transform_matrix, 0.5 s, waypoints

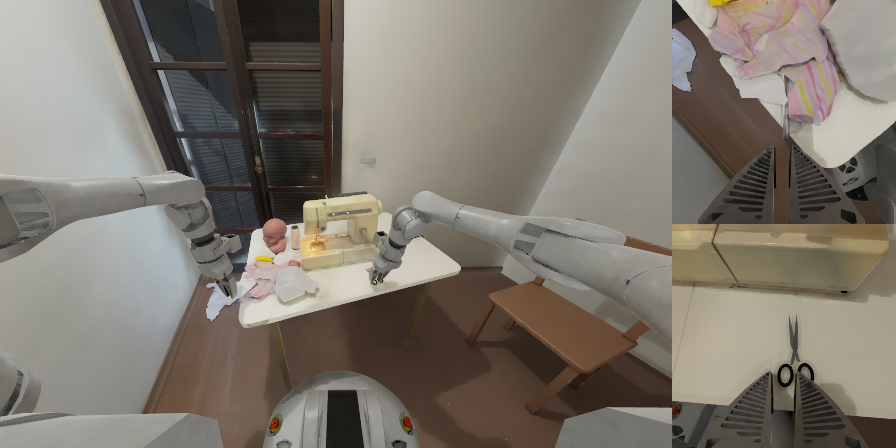R 465 -147 25, 27 14 -95, 34 -94 -4, 30. L 361 396 59, 6 -3 -100, -38 -92 0, 19. Base. Camera -124 24 592, 89 -1 -46, -1 -100 0
right matrix: 0.901 0.337 0.273 0.465 0.310 -0.941 0.138 -0.147 0.303 -0.040 -0.952 0.025; gripper: 0.030
left matrix: 0.921 -0.385 0.063 0.361 -0.383 -0.923 -0.031 0.396 0.070 0.004 -0.998 0.059; gripper: 0.019
base: 0.000 0.000 0.000

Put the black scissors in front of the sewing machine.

right matrix: 0.887 0.335 0.318 0.515 0.314 -0.942 0.117 -0.146 0.338 -0.004 -0.941 0.028
left matrix: 0.921 -0.385 0.063 0.361 -0.384 -0.923 -0.029 0.396 0.070 0.003 -0.998 0.059; gripper: 0.018
